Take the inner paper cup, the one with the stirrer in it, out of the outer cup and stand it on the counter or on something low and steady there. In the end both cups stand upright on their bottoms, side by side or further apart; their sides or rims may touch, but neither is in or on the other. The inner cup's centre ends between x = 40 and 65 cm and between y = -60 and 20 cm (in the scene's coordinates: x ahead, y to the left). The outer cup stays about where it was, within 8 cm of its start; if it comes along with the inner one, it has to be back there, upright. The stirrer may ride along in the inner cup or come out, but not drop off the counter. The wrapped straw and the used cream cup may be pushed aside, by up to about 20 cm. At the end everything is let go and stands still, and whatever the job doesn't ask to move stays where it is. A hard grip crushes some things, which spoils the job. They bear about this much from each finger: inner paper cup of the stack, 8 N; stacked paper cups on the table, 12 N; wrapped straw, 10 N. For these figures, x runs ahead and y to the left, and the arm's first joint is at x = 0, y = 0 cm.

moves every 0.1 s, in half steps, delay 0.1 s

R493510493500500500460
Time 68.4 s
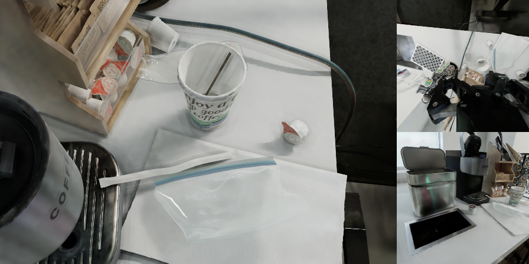C564 R530555343485596522498522402088e651490284

R487522485500500503460
R474542469500500506460
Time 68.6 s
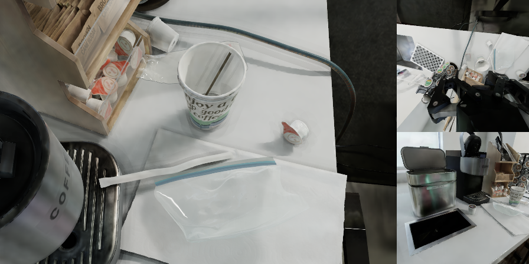C564 R529556342485596522498522402076e651490284

R464558456499502507460
R461560454499502507460
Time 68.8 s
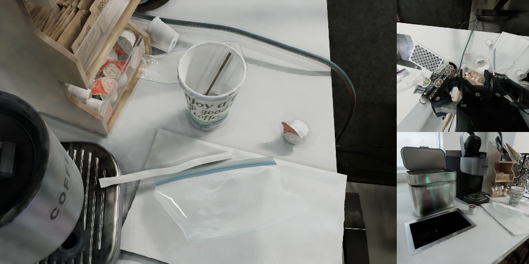C564 R528558341484596522498522402062e651489284

R460564449499504507465
R456566448500504508474
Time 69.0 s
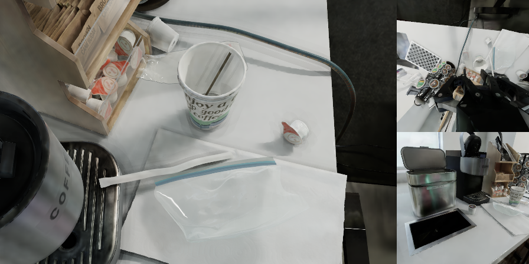C564 R525564337482596522498522402039e649489284

R456568445500504508483
R467550459500504506492
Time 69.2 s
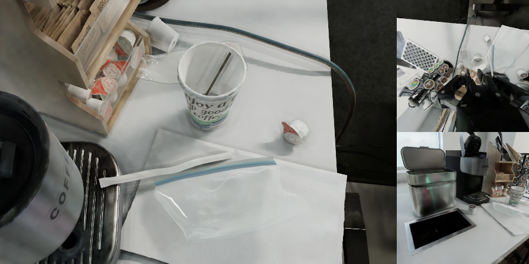C564 R522568334481596522498522402026e648489284

R469552461500504506500
R464554462501504507500
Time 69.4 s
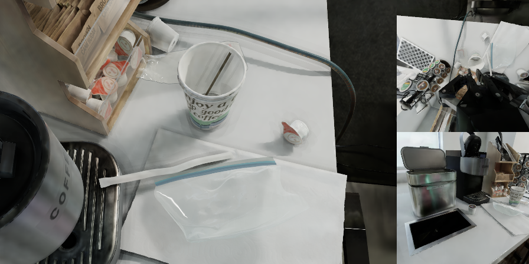C564 R520573331481596521497521402022e646489284

R460564455500504508500
R470550465500502506500
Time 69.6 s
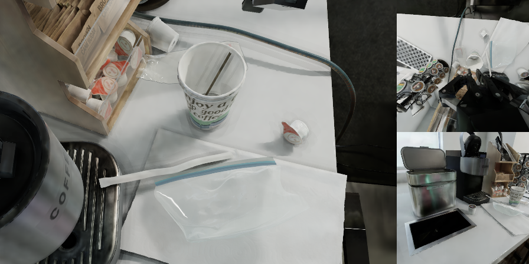C564 R518577328479595521496521402022e644489284

R471554466501502504500
R470556468501502507500
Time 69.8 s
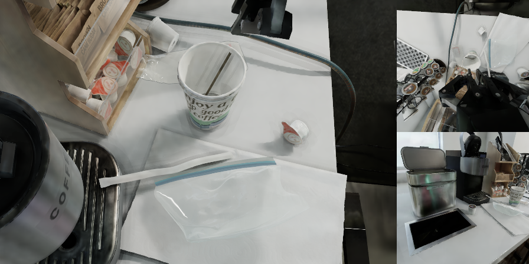C564 R515582325478595521496520402022e641489284

R467560465503504508500
R473552471503504506500
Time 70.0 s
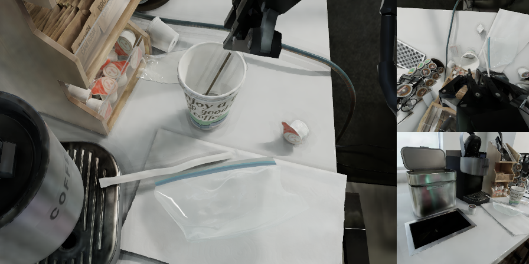C564 R513586323477595521496520402022e639489284

R477546475503502506500
R480538480503502506500
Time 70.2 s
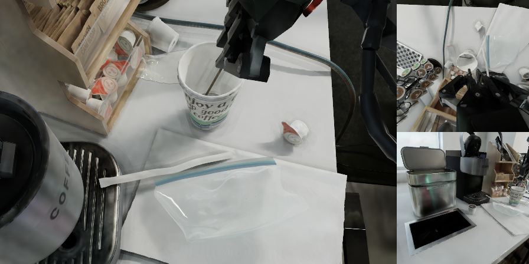C564 R511591320476595521495520402022e636489285

R484532485501502507500
R487528487501502504500
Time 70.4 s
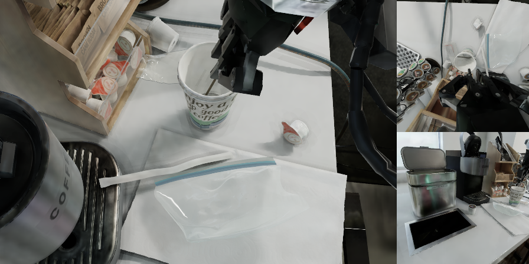C564 R510594319475595521495520402022e634489285

R489522489
R489518489501502504500
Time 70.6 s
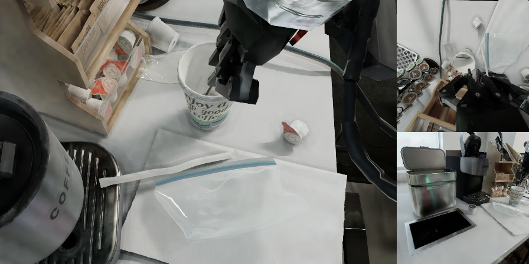C564 R510596319475594521495520402022e633490285

R490516490501502504500
R491516492501502504500
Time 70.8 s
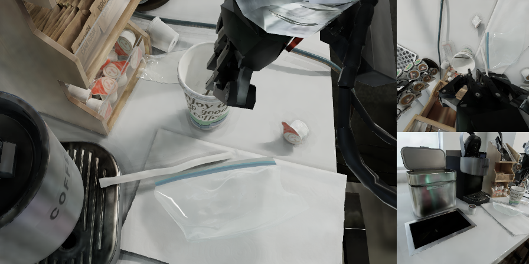C564 R509597318474594521495520402022e632490285

R494518492501502504500
R493516493501502504500
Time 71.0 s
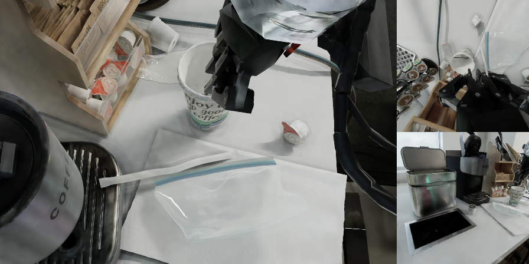C564 R509598318474594521495520402022e632490285

R494510494
R494504494
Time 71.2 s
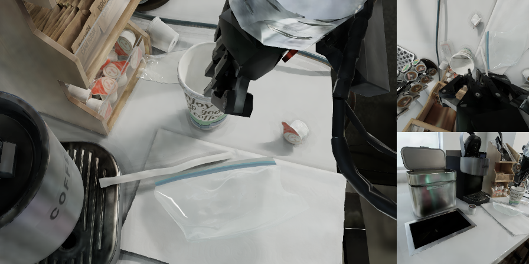C564 R509600318474594521495520402022e631490285

R496500496
R496498496
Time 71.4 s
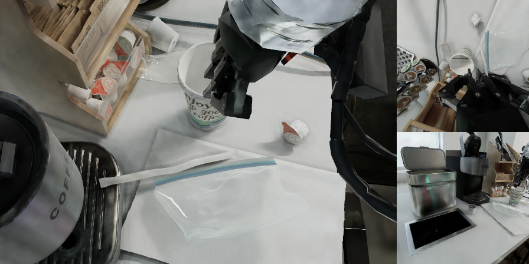C564 R509600318474594521494520402022e631490285

R496498496
R499500496
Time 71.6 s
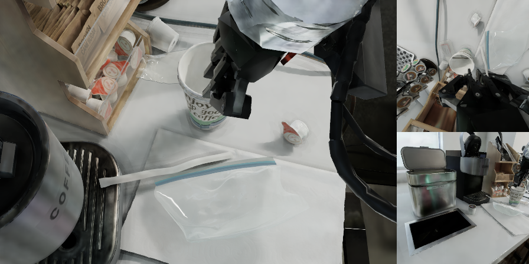C564 R509600318473594521494520402022e631490285

R499500496
hold
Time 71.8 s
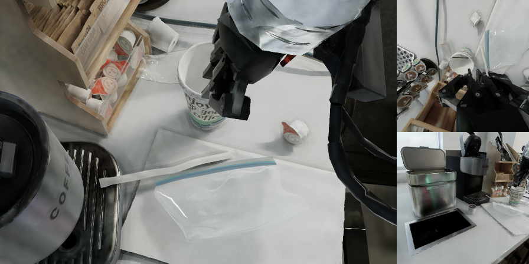C564 R508600317473594522494521402022e631490285

hold
hold
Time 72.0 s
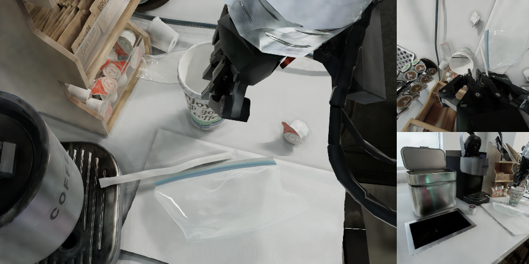C564 R508600317473594522493521402022e631490285

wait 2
R501506501
R501514501
R501520501
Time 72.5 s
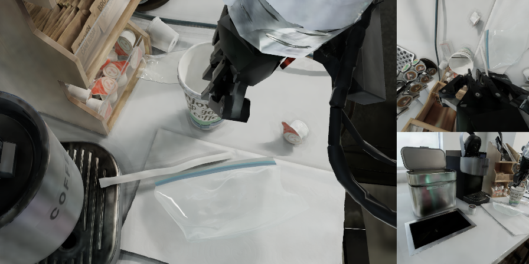C564 R508600317473594522494521402022e630490285

R500524503
R499524504
